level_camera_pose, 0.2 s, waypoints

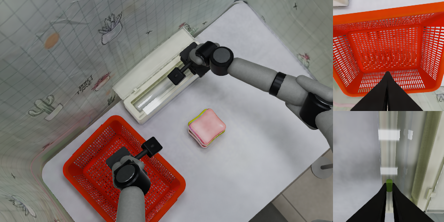R 95 1157 415, -2 100 0, -66 -2 75, 9. L -106 1057 70, 1 100 0, 64 0 -77, 0. Camera 1245, 0 97 23, 100 0 0
R524789354498600500434498575009 L474764267501600500564500423000

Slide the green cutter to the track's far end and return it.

R531789359501600500435501576003
